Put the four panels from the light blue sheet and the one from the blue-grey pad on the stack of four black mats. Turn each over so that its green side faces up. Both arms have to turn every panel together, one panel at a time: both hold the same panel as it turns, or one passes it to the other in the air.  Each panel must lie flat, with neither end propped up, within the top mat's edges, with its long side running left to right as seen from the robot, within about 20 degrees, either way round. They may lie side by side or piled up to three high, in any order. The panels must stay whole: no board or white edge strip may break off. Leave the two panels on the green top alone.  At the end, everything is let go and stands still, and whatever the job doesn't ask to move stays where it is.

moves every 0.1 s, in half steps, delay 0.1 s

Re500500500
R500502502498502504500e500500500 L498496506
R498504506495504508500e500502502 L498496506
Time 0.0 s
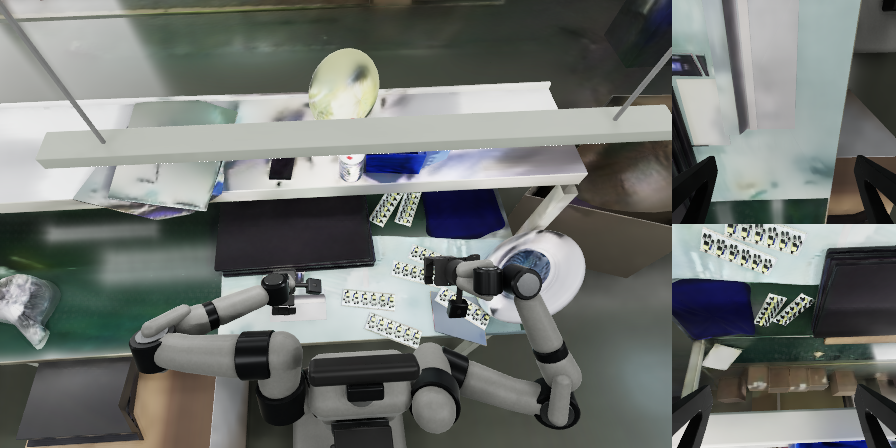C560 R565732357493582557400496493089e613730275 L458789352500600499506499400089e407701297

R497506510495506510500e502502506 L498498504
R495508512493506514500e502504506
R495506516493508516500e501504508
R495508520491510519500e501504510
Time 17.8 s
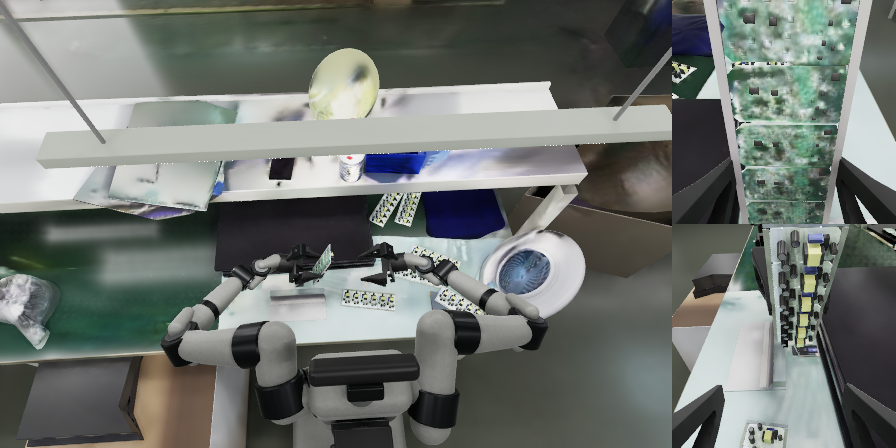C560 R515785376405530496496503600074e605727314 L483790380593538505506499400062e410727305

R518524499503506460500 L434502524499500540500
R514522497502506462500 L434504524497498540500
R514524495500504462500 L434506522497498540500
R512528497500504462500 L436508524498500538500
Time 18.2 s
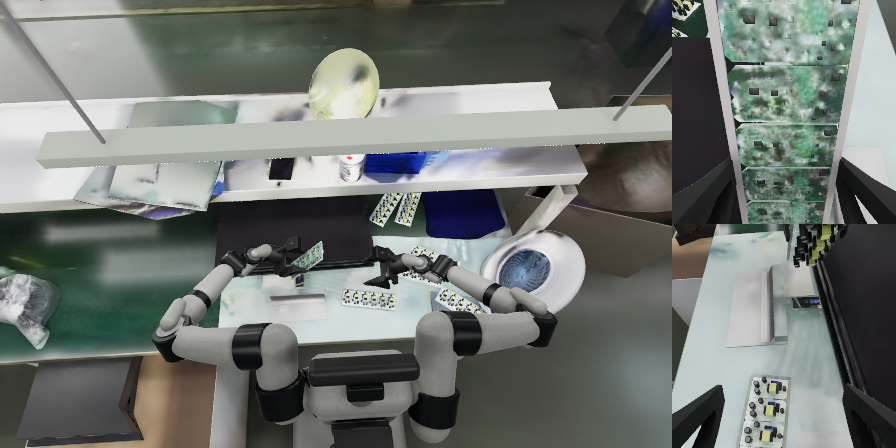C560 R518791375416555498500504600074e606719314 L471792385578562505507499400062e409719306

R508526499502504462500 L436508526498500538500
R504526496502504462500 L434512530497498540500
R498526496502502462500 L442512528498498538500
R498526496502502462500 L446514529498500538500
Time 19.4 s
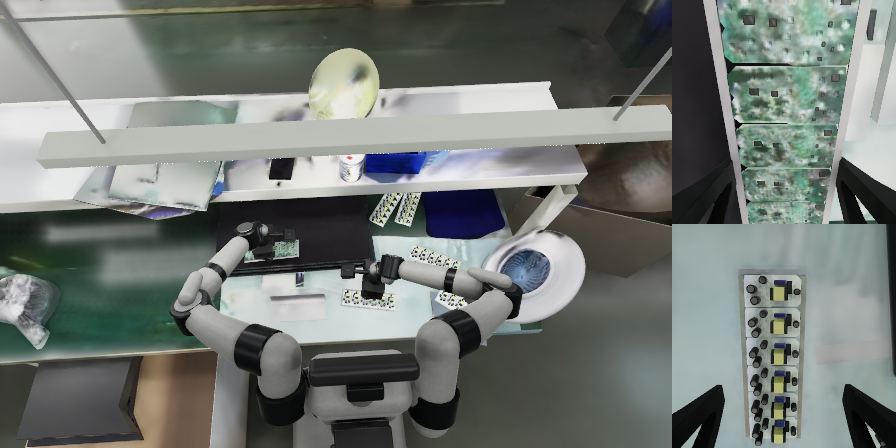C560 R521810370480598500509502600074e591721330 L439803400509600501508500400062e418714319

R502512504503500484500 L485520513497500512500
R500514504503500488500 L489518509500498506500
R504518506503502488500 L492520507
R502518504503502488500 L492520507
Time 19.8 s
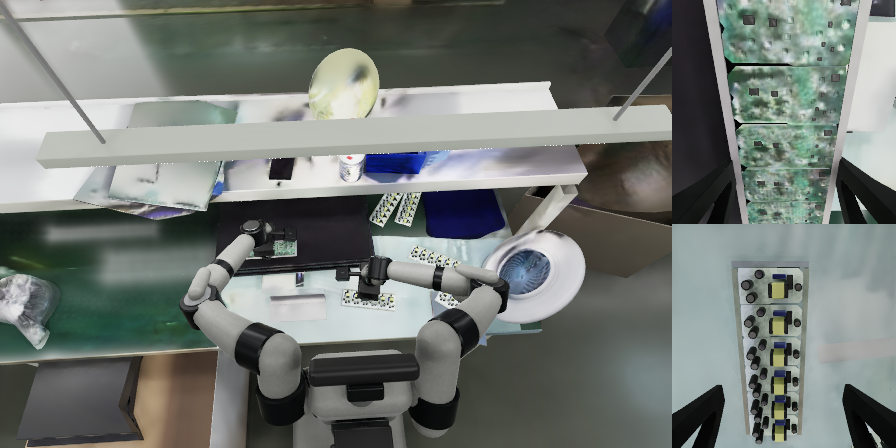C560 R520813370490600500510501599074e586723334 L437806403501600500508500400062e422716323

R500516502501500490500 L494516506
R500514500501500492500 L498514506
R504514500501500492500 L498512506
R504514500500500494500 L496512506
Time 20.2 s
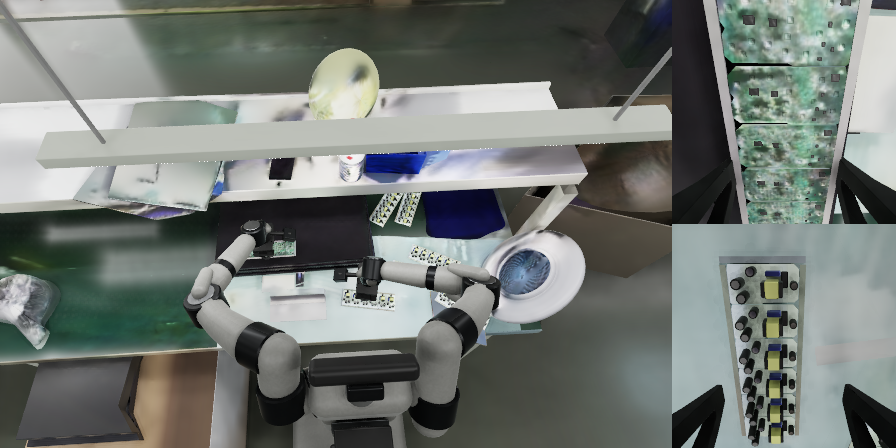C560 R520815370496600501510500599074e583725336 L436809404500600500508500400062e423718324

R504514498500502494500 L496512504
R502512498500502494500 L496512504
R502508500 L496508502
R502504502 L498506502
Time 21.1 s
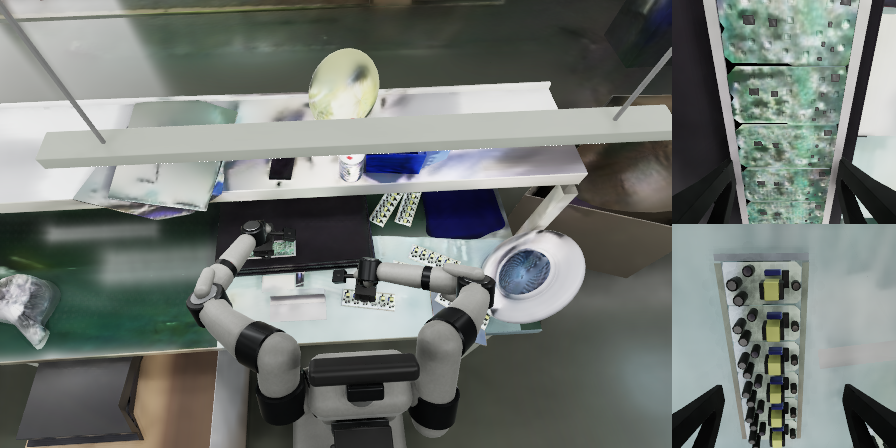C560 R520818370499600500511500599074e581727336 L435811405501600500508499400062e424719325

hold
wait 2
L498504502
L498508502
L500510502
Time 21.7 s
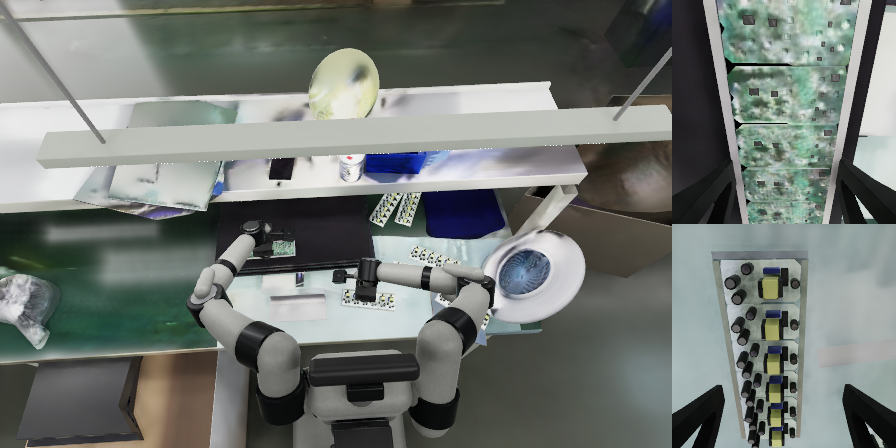C560 R520818370500600501511499599074e581727336 L435811405501600499509499400062e424720325

L504512500
L504510502
L504508502
L502508500
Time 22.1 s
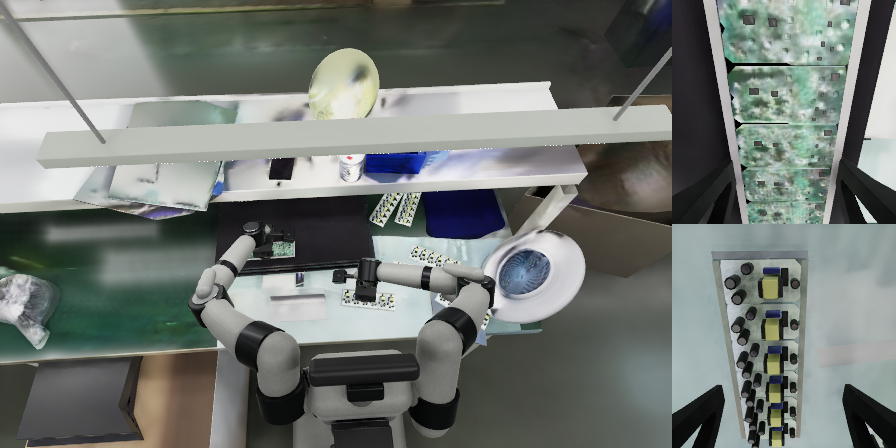C560 R520818370500600501511499599074e581727336 L434813405501600499509499400062e424721325

L500500500
hold
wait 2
L502500500500500500518
L502498500500500500518
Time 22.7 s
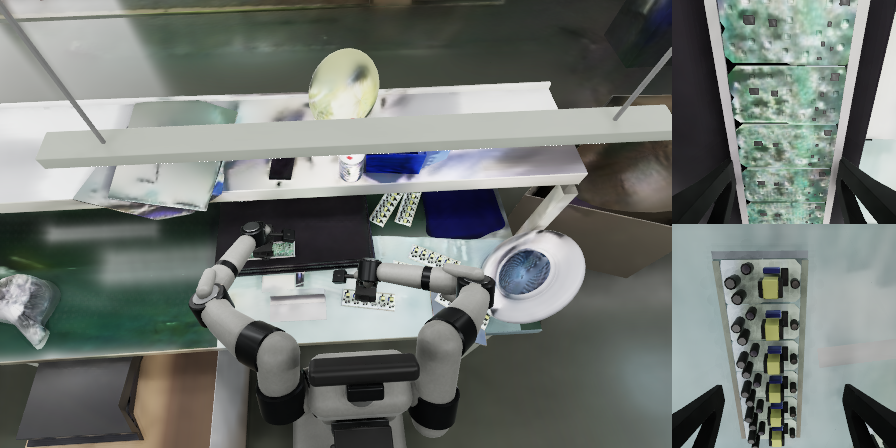C560 R520818370500600501511499599074e581727336 L434813405501600499509499400065e424721325

L502498500500500500512
hold
hold
hold
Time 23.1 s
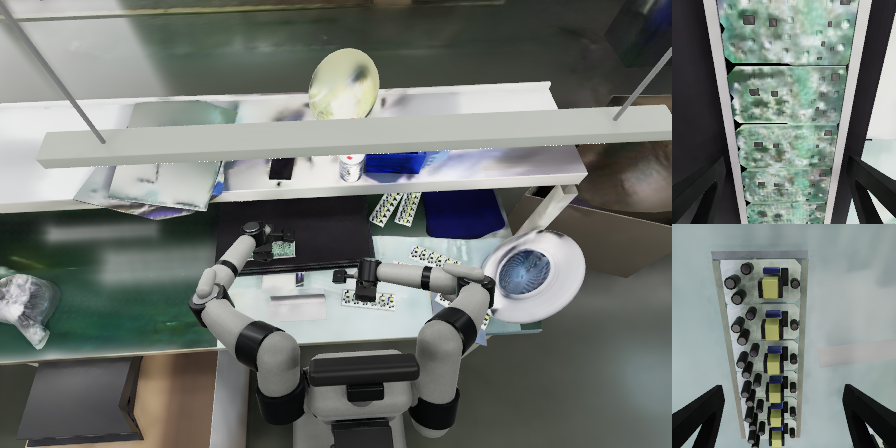C560 R520818370500600501511499599074e581727336 L434813405501600499509499400079e424721325

R500504498 L500498500
R500508496 L500496500
R500510494 L500494500
R499510492 L502494500
R496508494 L502494498
R498508494 L500492498
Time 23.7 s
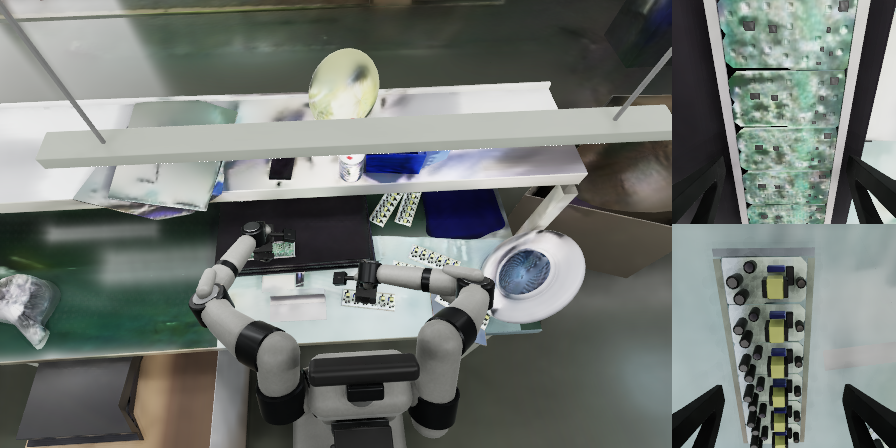C560 R521820369500600501511499599074e581728336 L435813405501600500508499400079e424721325

R498506496 L498494500
R500506496 L498494500
R498508494 L498494500
R498510494 L498492500
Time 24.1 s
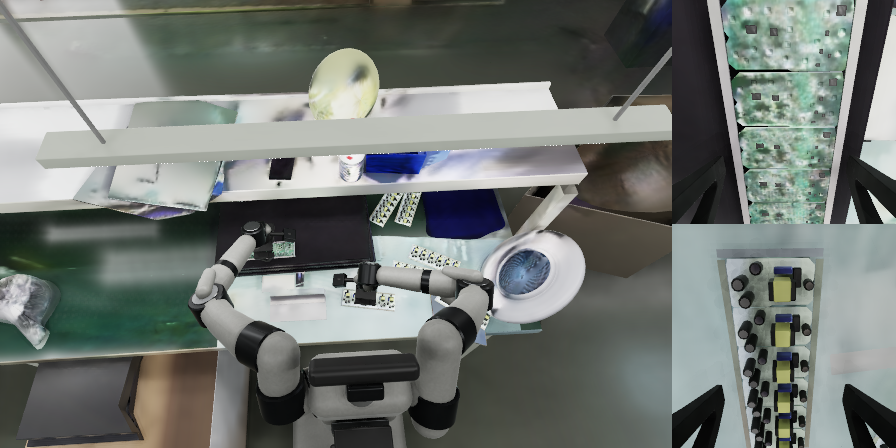C560 R520821368500600501511499599074e581729336 L435812405501600500508500400079e424720325

R499510492 L498490498
R500508494e496498504 L498492498
R498508494e494496504 L498492498
R496506496 L498494498
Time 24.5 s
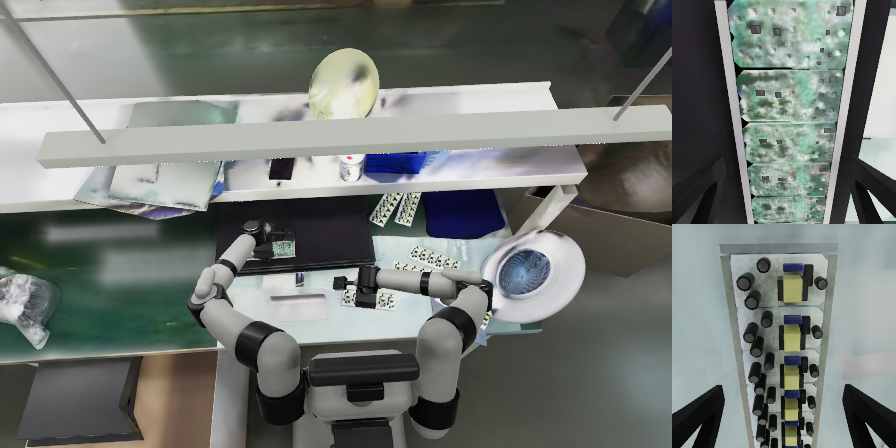C560 R521824366501600501511499599074e580730335 L435811405501600500508500400079e424720325

R494500506 L498494498
R496504504 L498494496
R498508504 L498494496
R496508504 L498492498
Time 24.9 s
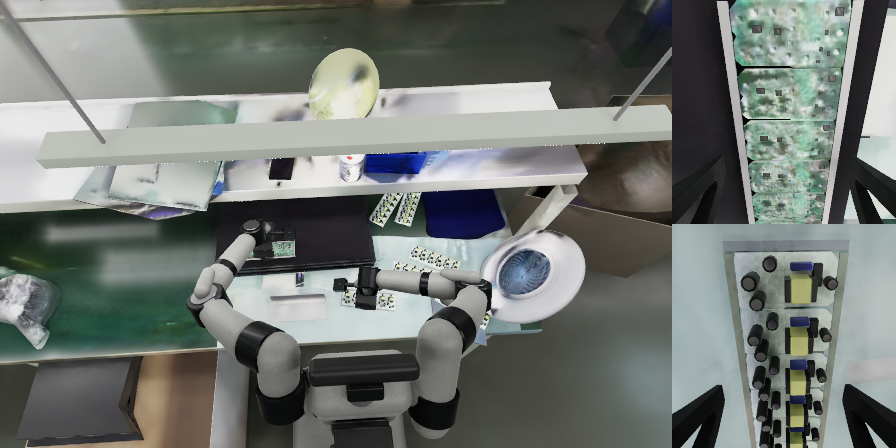C560 R521825366501600501511499599074e580731336 L435810405501600500508500400079e424719325

R494508502 L498492498
R494510500 L498492498
R496512500 L498494496
R496508500 L498496496
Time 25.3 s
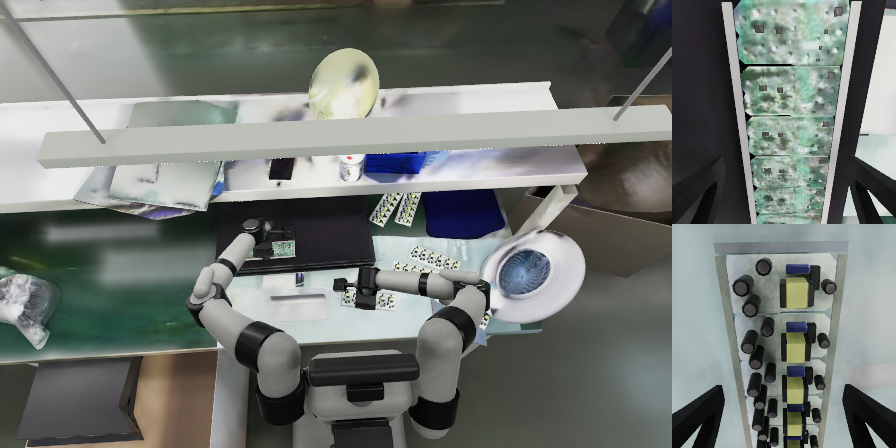C560 R521827367501600501512499599074e579731336 L435809406501600500508500400079e424719325

R496508500 L498498496
R496508500 L498498496
R496508500 L498498498
R496508500
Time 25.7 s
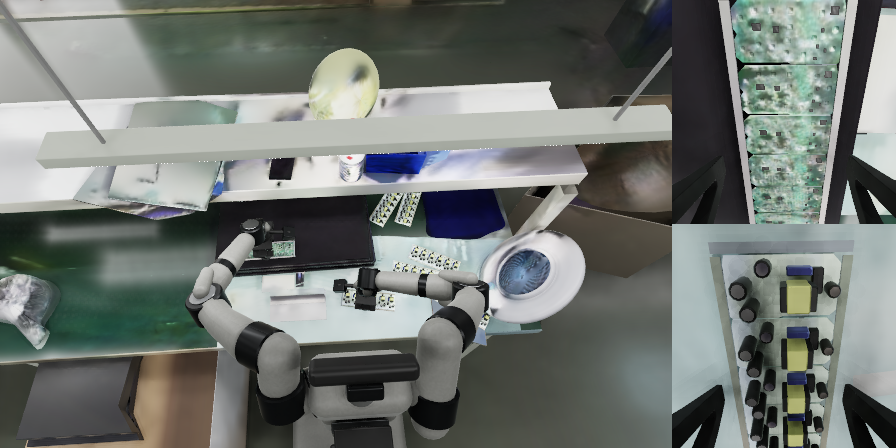C560 R521828366501600501512499599074e579732336 L435809405501600500508500400079e423719325

R496506502
R496506500
R496506500
R500500500
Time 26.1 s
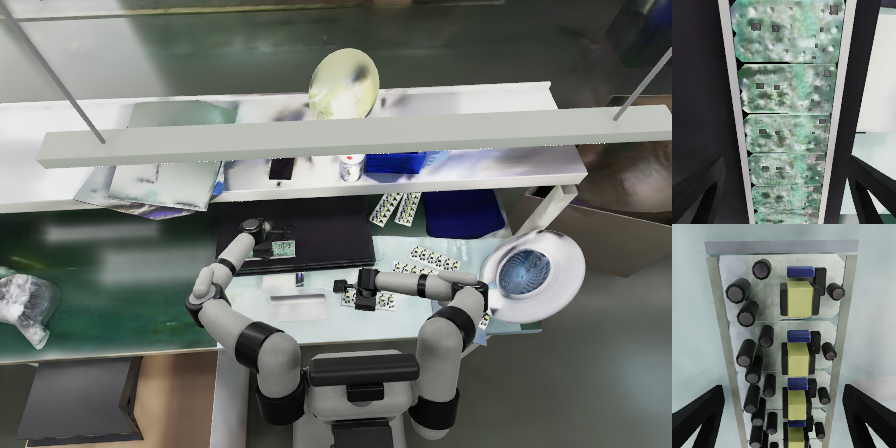C560 R521829367501600501512499599074e579733335 L435809405501600500508500400079e423718325

hold
R500498500
R498496500
R498496498
R498498500500500500484
R498500500500500500484
R498500502500500500491
hold
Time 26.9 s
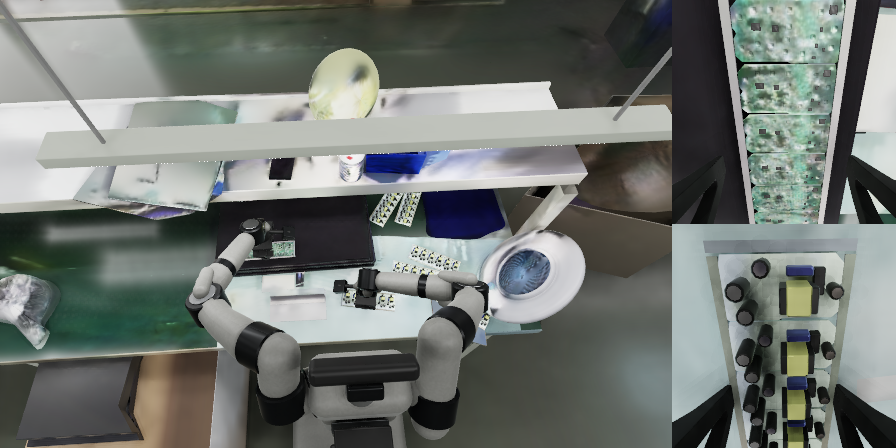C560 R521829366501600501512499599062e579733335 L435809405501600500508500400079e423718325

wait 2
R498498500500500502507
R498478500 L501484492500500496500
R498460500 L501468484501500490500
R496436506501498510500 L501464482501500480500
R497422514503498520500 L501470482504500474500
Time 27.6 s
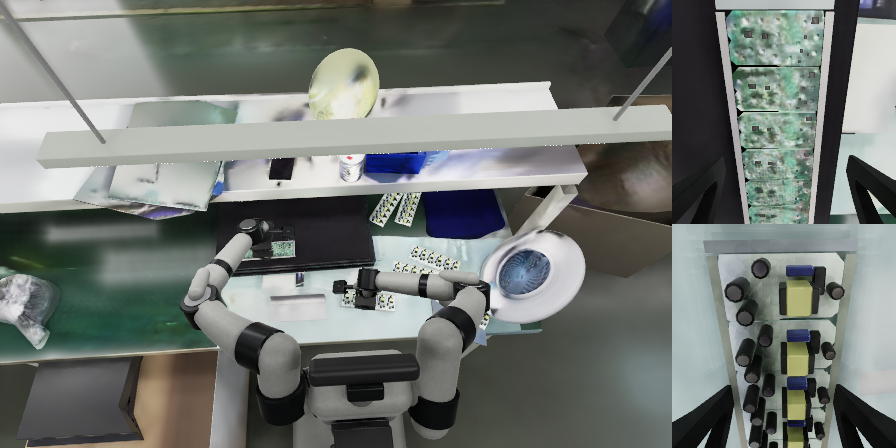C560 R520826365499600500511500599062e580731335 L436805403507600500509499400079e421716322

R501438514501500518500 L503482486503500478500
R503448512500500524500 L511488481502500476500
R492448505500498534500 L522488475502502466500
R493442508500498538500 L528482474504502462500
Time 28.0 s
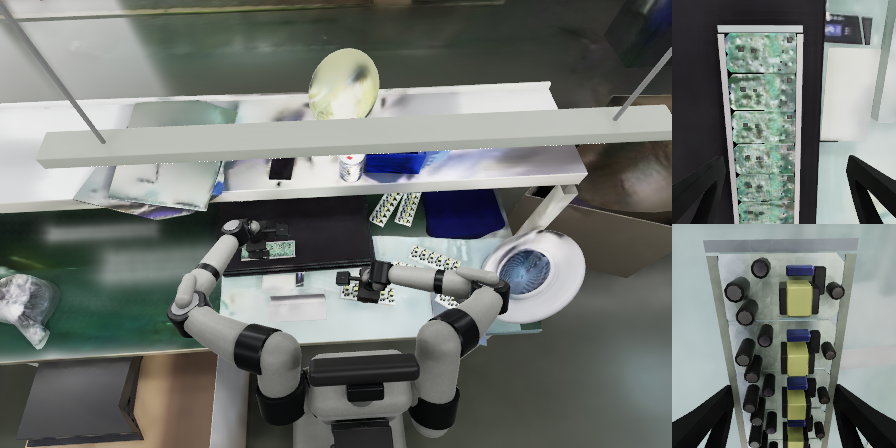C560 R519814367483599502509500600062e589723332 L439800400525597501508499400079e416714317

R501444514500498536500 L522482473504498464500
R495446514500496538500 L532486470502500464500
R493448512500496538500 L538486470502500464500
R491450509500498538500 L542486471504500462500
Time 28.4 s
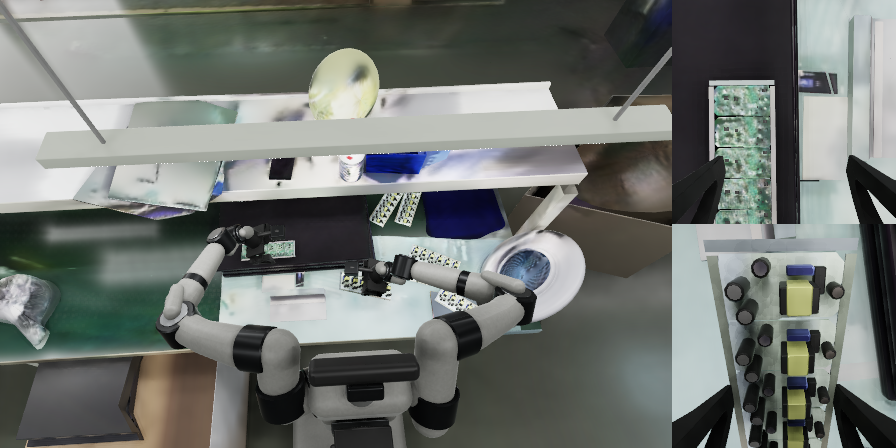C560 R518803371458591502506501600062e598716324 L445795395549587502508498400079e411714311

R490456505498496538500 L544486471504500462500
R488458507500496538500 L544490471504500464500
R487458511500496538500 L548490471504500464500
R489464511498498536500 L552490471504500462500
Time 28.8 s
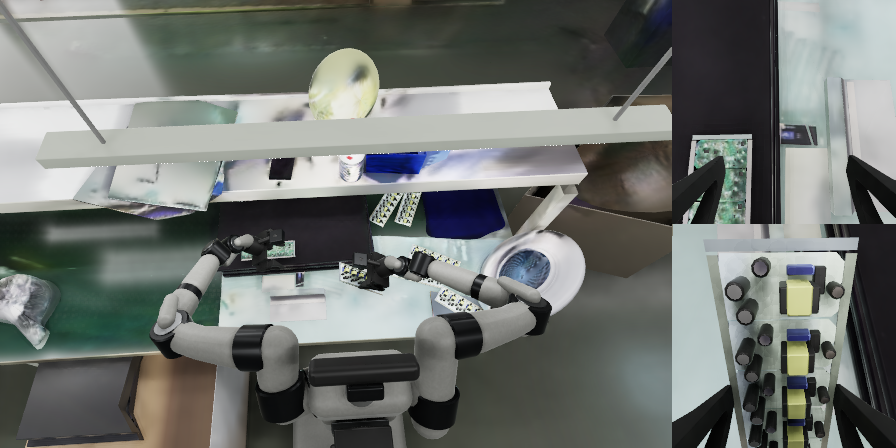C560 R514794372435576501503501600062e603715319 L454792389570572504507499400079e409716307

R489466511500498538500 L552490471502500462500
R485466509500496538500 L552492473502500464500
R486470507500496538500 L556492474504500462500
R483472509500496538500 L558492476504500462500
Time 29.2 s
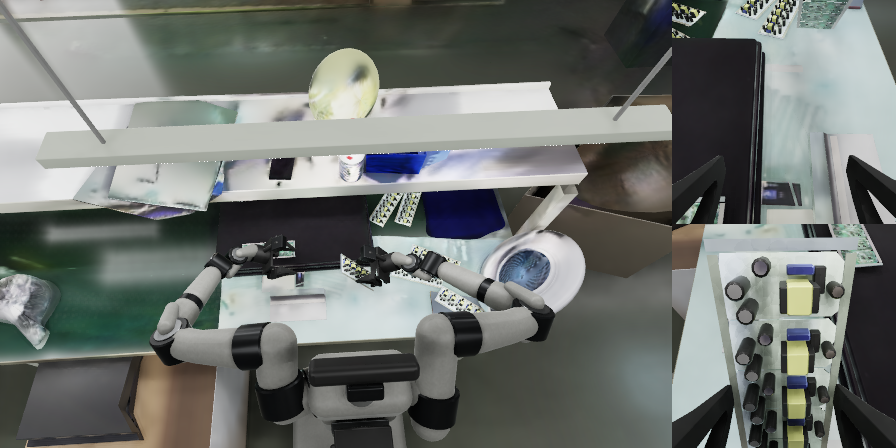C560 R511788375417556500501502600062e605718317 L465789384586551505506499400079e408721304

R482472507500496538500 L558496476502500462500
R480474507500496538500 L557496480502500462500
R474472504499494540500 L561494482505500460500
R474476504501494540500 L559498484503500460500
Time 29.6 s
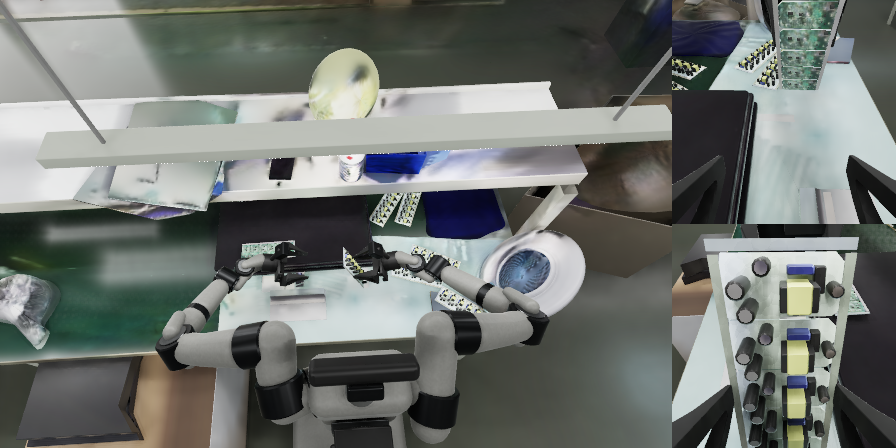C560 R508783377406534498498501600062e604725316 L475787380596528506506500400079e409728303

R476480504502496538500 L553500485502500464500
R482486501500496526500 L533504492501498478500
R486488499499496516500 L526504496501498488500
R486486501501498514500 L524500500501498490500
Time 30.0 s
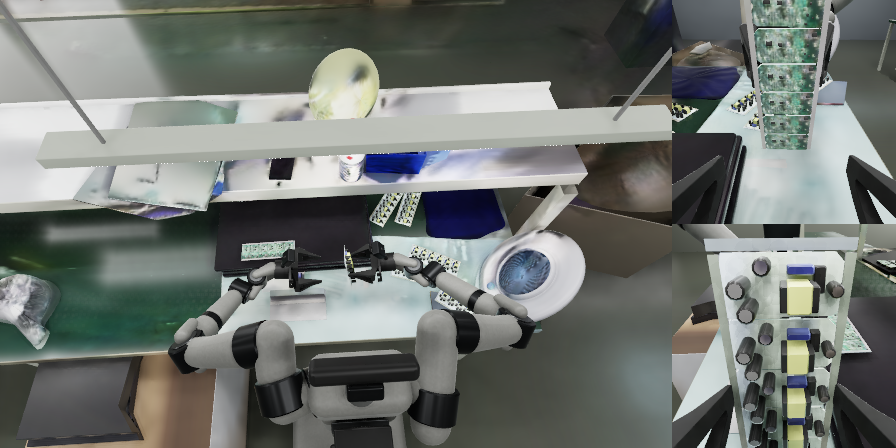C560 R505782377401514495496501600062e601735317 L485787377600508506506499400079e412738303

R488482503503498514500 L528498502503500490500
R488484501503498512500 L524502500501498492500
R492490499501498510500 L518504501
R494490502501498508500 L514502499502498496500
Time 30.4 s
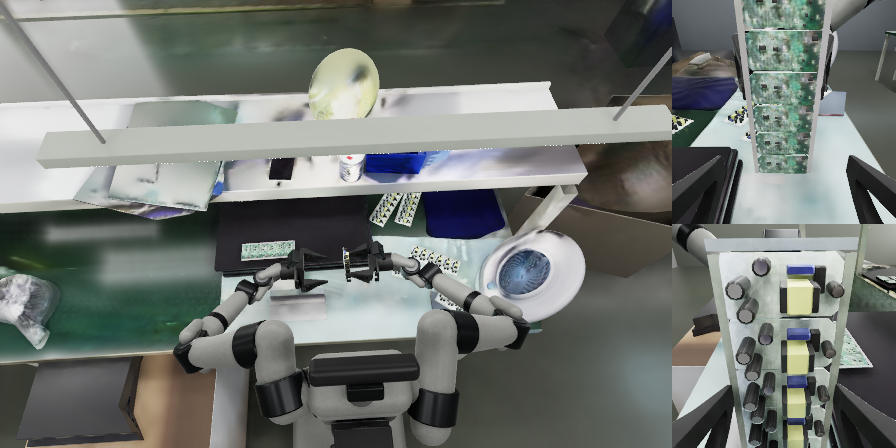C560 R502780377400507495495500600062e600738317 L489787377600503506506499400079e413740304

R494488502501498508500 L514502499
R494488502501498508500 L514504497500500496500
R494488502501498508500 L514502499
R496488502502498506500 L512504499500498496500
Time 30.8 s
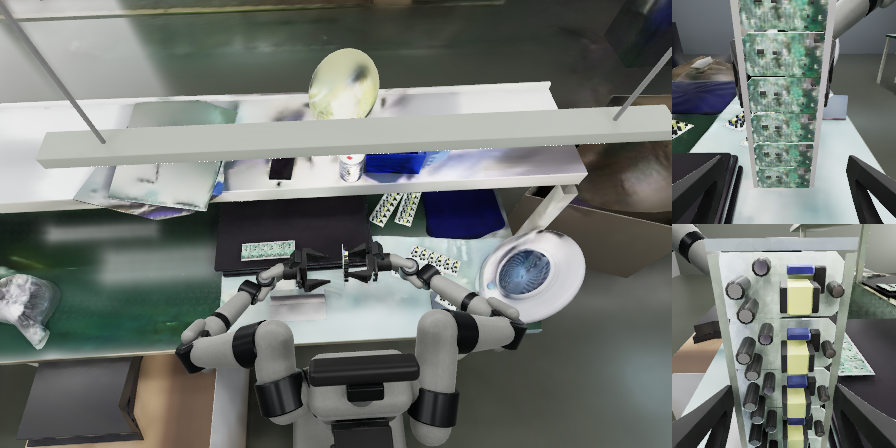C560 R501780377400503494494500600062e599740317 L492786377600501505505500400079e414742304

R496488502502500506500 L510504499
R498488502 L506504496
R500490502
R502490504
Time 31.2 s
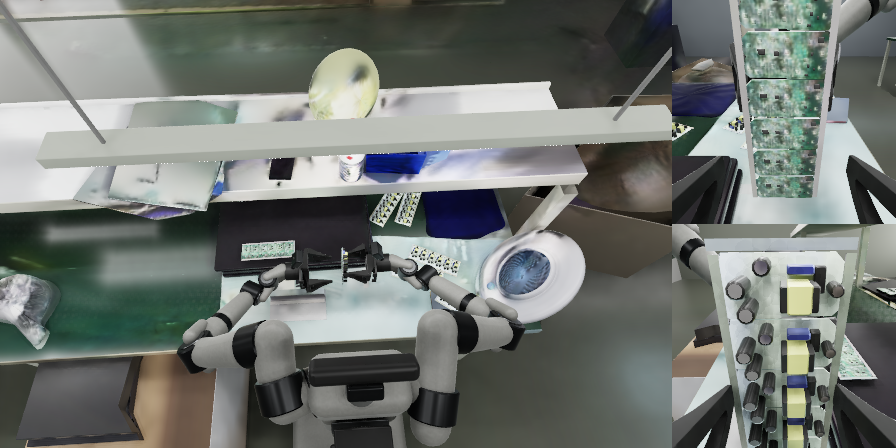C560 R501780377400501494494500600062e598741317 L493787377600500506506500400079e415743304

R500490504
R500492502
R500496500 L500504498
hold
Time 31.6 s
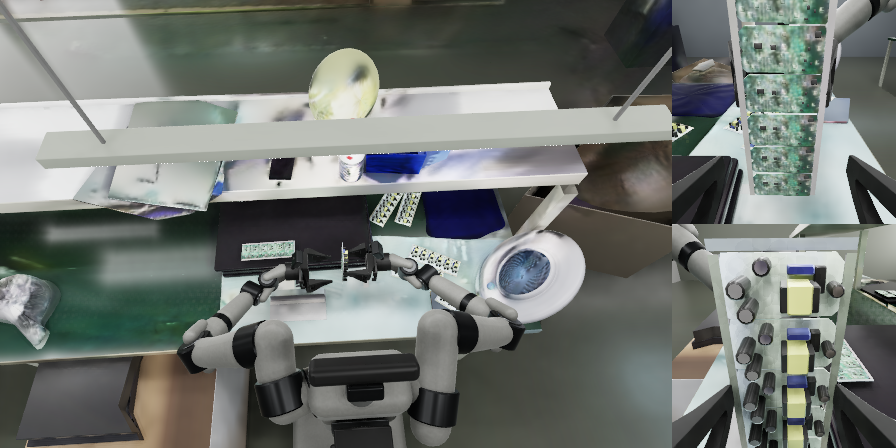C560 R501779378400501494494500600062e598741317 L493787377600500506506500400079e415743304

hold
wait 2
L524500506
L545500511502500502500
L556498508
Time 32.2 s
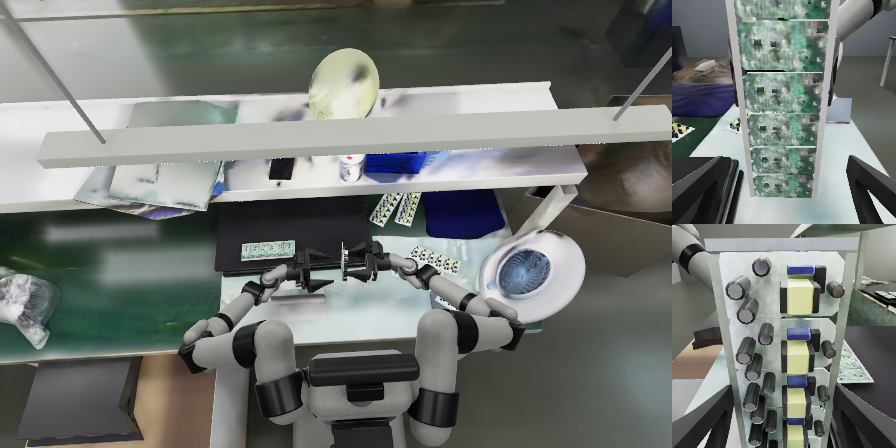C560 R501779378400500494494500600062e598741317 L495787377600500507507500400079e415744304

L552498505
L534492506
L518492505
L506496502502502500479
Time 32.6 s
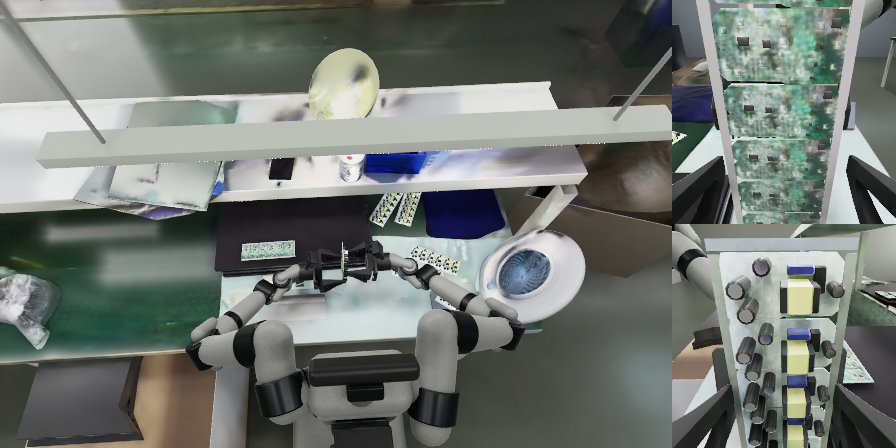C560 R501779378400500494494500600062e598741317 L503788377600500507507500400079e418746306

L502498502500502500479
L502496504500500500488
hold
hold
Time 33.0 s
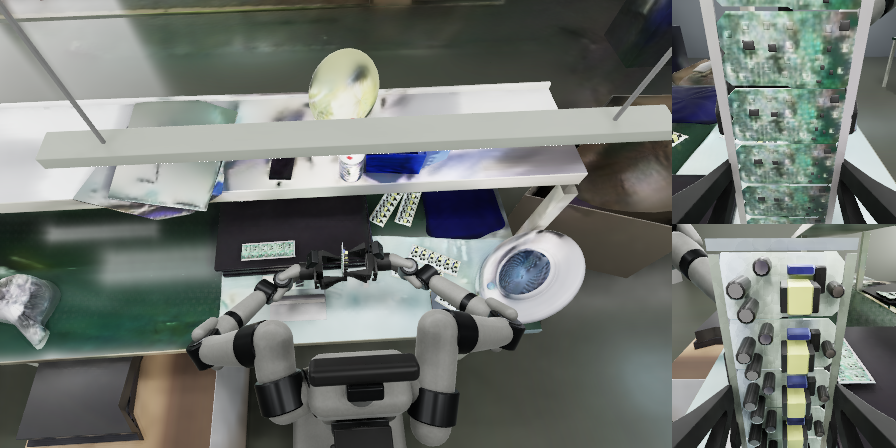C560 R501779377400500494494500600062e598741317 L504788378600500507507500400062e418746306

hold
R500500500500500500514 L500498502500500500507
R500500500500500500513
R500500500500500498509
hold
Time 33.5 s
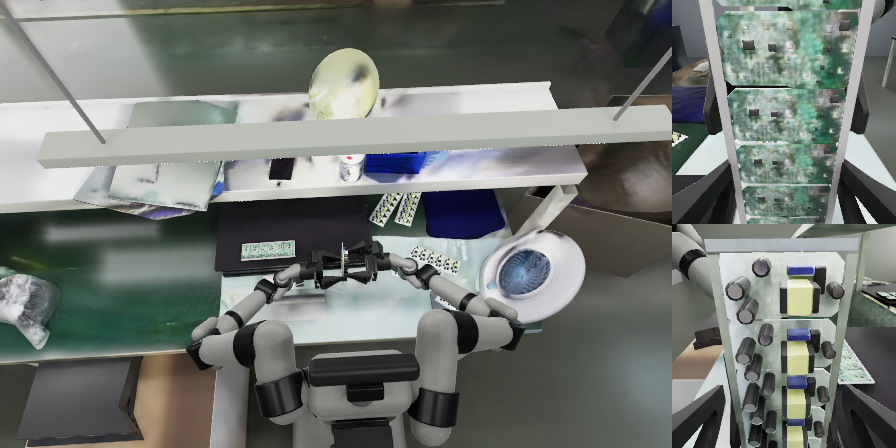C560 R501779377400500494494499600073e598741317 L504788378600500507507500400062e418746306

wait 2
R522502499 L476500500500500504500
R544504499 L454500501500500506500
R566508496500500496500 L444502504499500516500
R575512493499502490500 L445502508498498524500
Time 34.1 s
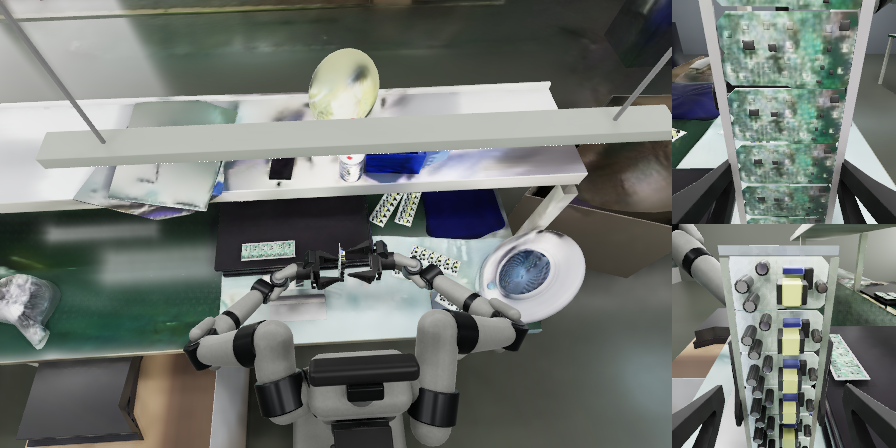C560 R505778378400500494494499600074e600739316 L500788378600503506506500400062e417744306

R579518491495502488500 L453498509500500526500
R577516487493506480500 L449498509500500530500
R575514487492508471500 L443506508498498536500
R553512491494506476500 L457500509500498526500
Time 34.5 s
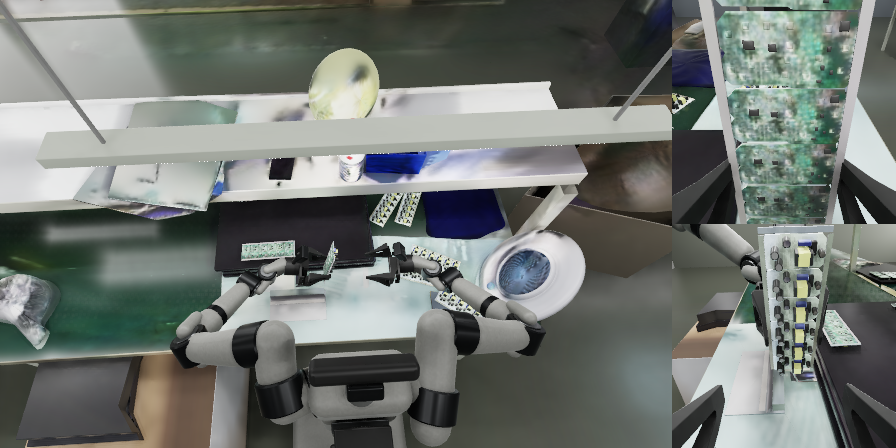C560 R520781376401510497498503600074e606731312 L490789379597522505506499400062e412735306

R554510496496508476500 L457498511500498524500
R559514488494508474500 L449504511498498530500
R555516488494506476500 L459500509500500524500
R561516494496508476500 L453498515500498524500
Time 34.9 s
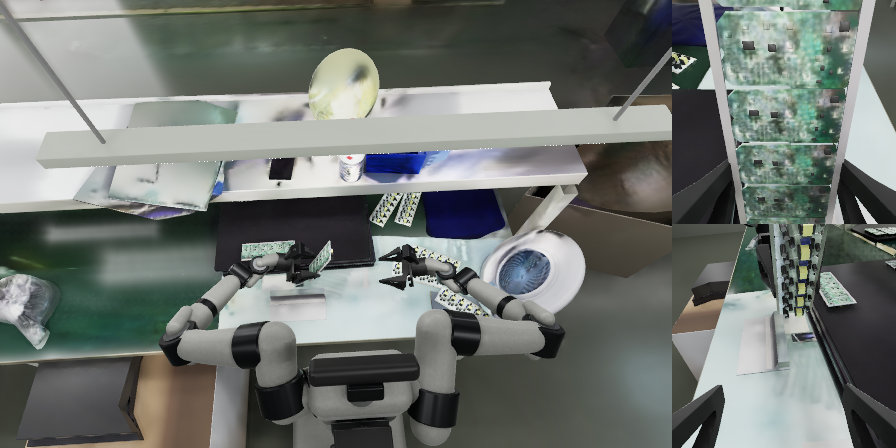C560 R531784374404527502504507600074e610720308 L482790381591540505506499400062e409726305

R561516486494508474500 L449504515498498530500
R555514488494508476500 L455500513500500526500
R561514492494508474500 L453498515500500524500
R563518486494508472500 L449506513498500528500
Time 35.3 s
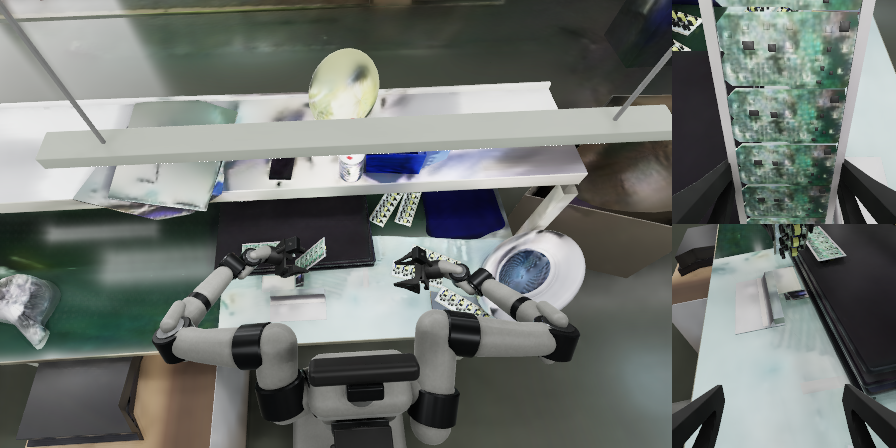C560 R542787372409542506512510599074e612711304 L473790384583556506507500400062e409720306

R557516486496506476500 L453506513498500526500
R563518488494508476500 L449504517498498526500
R565520486494508474500 L443510518498498530500
R555518486494508476500 L451508515498498526500
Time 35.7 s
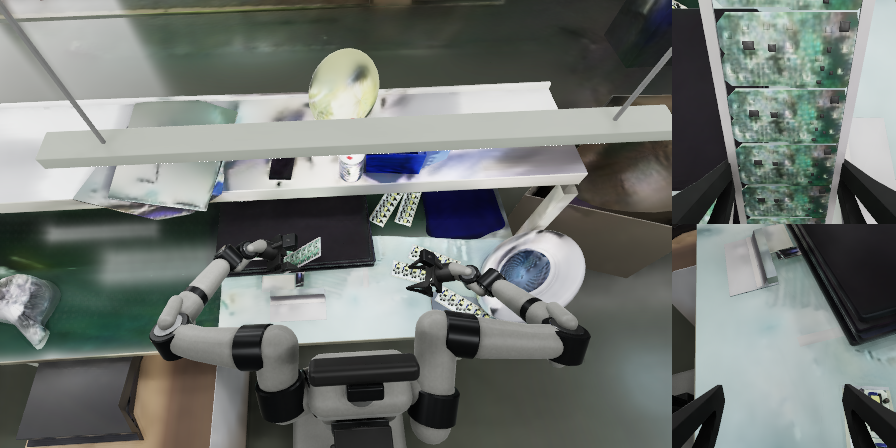C560 R553790370418557508518512598074e612704301 L464792387571570505507500400062e409716307

R559516486494508476500 L453506517498498526500
R563518484494508472500 L451510517498500530500
R557518486496508476500 L457508517498500524500
R557518486494508476500 L459506519498500524500
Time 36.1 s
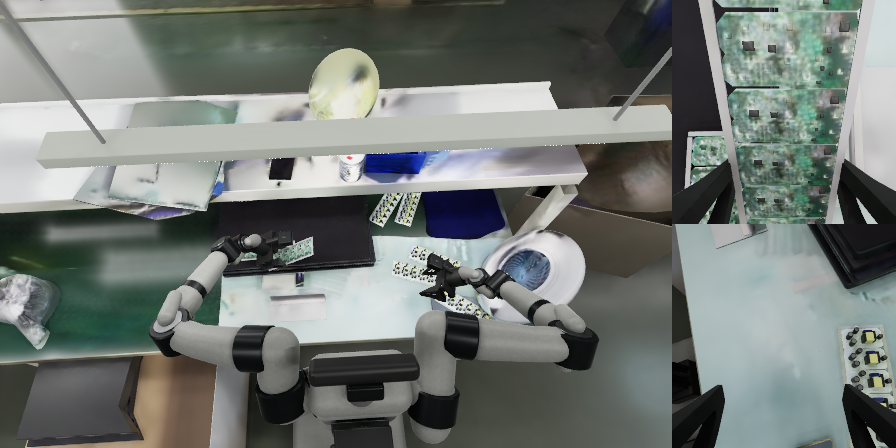C560 R565794367430571510526513596074e612698298 L454794390556583504507500400062e410713308

R561522484492508471500 L453512519498500530500
R551518485493506478500 L463508516498500524500
R553518487496508476500 L465508518498500526500
R561524484492510469500 L455516521498498534500
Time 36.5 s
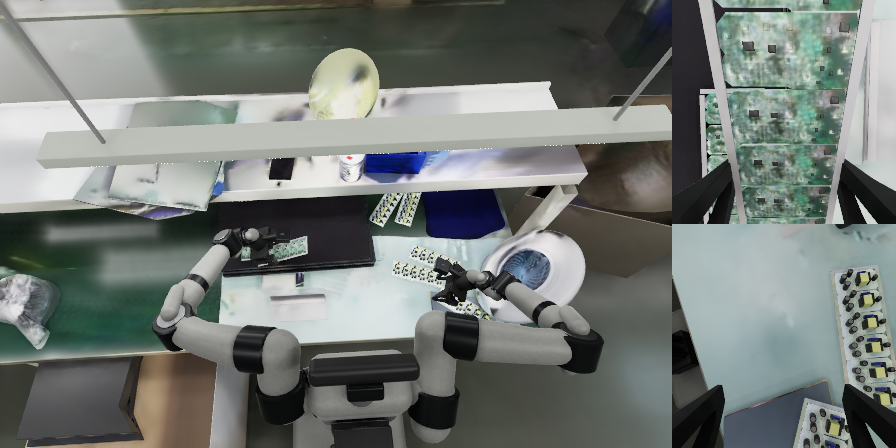C560 R576798364443582510533512594074e612695296 L446796394540592503507500400062e411712311

R545518487493508478500 L469512516498498524500
R543516489495508478500 L473510518499500522500
R553524485494508470500 L461516520496500532500
R561532480490510463500 L452526527498500538500
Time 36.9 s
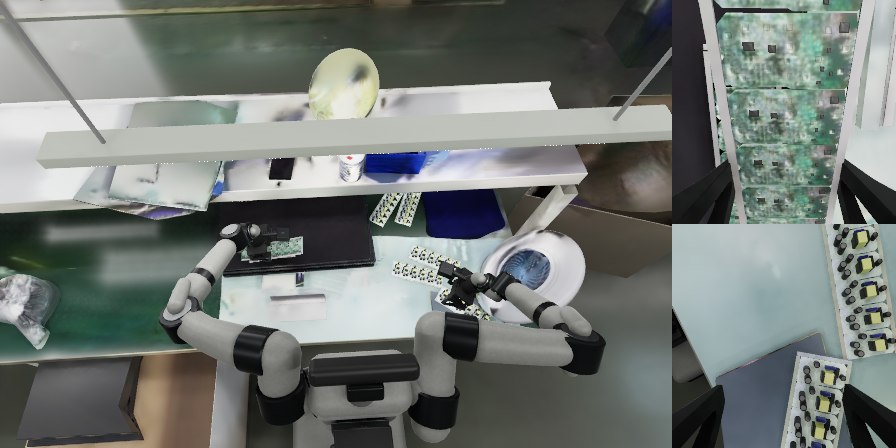C560 R585803362459591509541509591074e612694296 L438799397521598501508500400062e414712315

R555530484490512465500 L458530531498500536500
R527516492495506480500 L477520521499500522500
R516516495495504482500 L489524517500500506500
R524518494493506478500 L489528519
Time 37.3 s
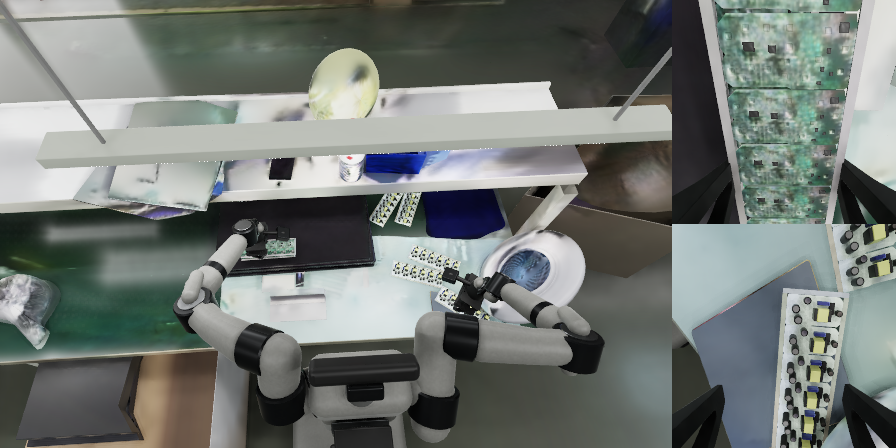C560 R596808359480598506549505587074e612695296 L431804402501600500508500400062e419715321

R520518493495506480500 L485528517
R512518495497504486500 L498526504
R510520497497502488500 L502518498
R508520497497502490500 L500508500
